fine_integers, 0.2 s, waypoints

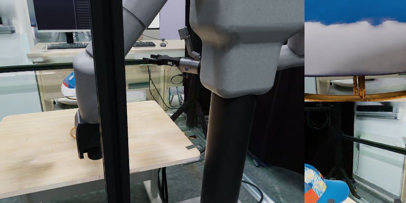R 376 147 317, 66 75 5, 75 -66 0, 70. L 379 423 92, 100 2 -1, 2 -100 0, 4. Camera -570 431 513, 89 -28 -37, -30 -96 1
37590,14710,31720,-16668,-7500,-17522,6972,37904,42294,9226,-22213,-228,-21970,354

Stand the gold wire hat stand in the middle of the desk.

37588,14689,31684,-16682,-7504,-17511,6999,38151,42133,8665,-22091,-232,-22131,0
